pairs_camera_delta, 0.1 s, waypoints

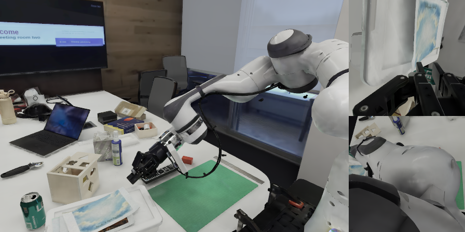R -152 228 795, -69 65 -32, -39 -70 -60, 18. Camera 662, 2 -94 -34

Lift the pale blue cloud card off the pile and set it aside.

position x=-3 y=+11 z=-1 rotation rx=+0.1 ry=+1.8 rz=-0.8 grip=+1
